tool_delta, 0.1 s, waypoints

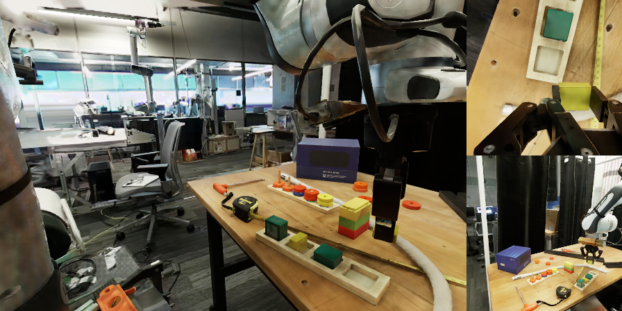R 209 175 297, -2 100 1, 61 1 79, 32. Camera 261, -1 21 98, 100 3 0

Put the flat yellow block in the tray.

R519477519500497519468
